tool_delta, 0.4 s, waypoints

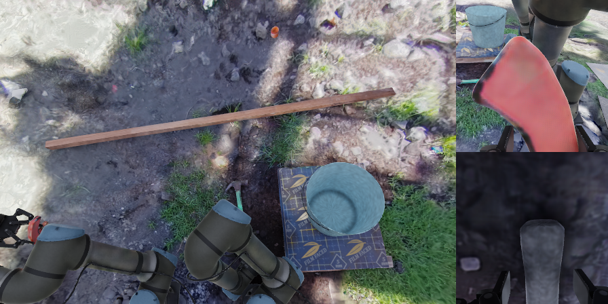R -58 1528 170, 3 97 25, -99 6 -10, 64. L -795 1041 113, 87 44 -22, -17 -17 -97, 59. Camera 1563, -8 93 37, 100 9 0

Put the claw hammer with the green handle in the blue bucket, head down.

R501501504500500500500 L543484502500508500460
